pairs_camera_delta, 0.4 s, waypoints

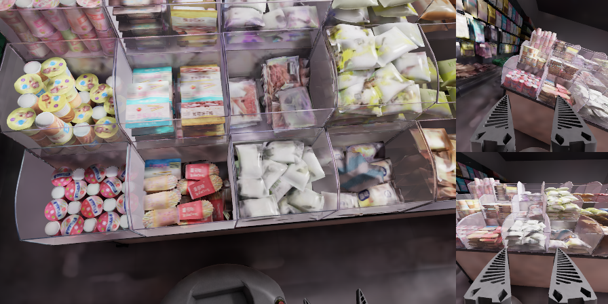R 248 346 642, -14 -70 70, 99 -13 7, 119. L -287 422 589, -19 -70 69, 92 -38 -13, 119. Base. Camera 948, 3 -40 -92

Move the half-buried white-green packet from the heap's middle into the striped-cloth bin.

R: position x=+0 y=+0 z=+0 rotation rx=-0.1 ry=+0.0 rz=+0.0 grip=-1 | L: position x=+0 y=+0 z=+0 | base forward=+21 left=-3 turn_left=+0.5
